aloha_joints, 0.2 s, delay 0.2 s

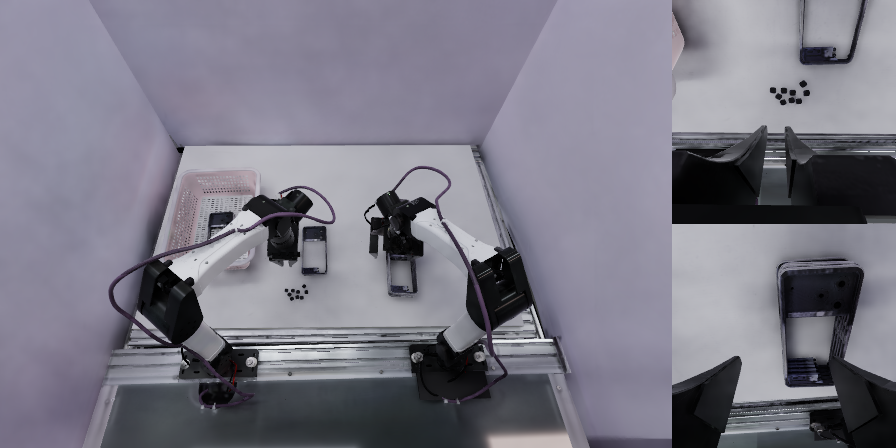R joints 27 92 68 -54 9 32, 270 -175 90, 25 -4 -97, -10 -99 1, 91. L joints -38 92 79 -68 -7 -36, 234 123 138, 21 0 -98, -2 -100 -1, 20. Camera -158 5 961, 52 -2 -85, -3 -100 1
[-0.661, 1.605, 1.387, -1.182, -0.131, -0.634, 0.22, 0.464, 1.600, 1.184, -0.941, 0.150, 0.556, 1.00]

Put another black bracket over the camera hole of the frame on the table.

[-0.868, 1.674, 1.085, -0.835, -0.210, -0.976, 0.21, 0.348, 1.540, 1.031, -0.815, 0.110, 0.407, 1.00]
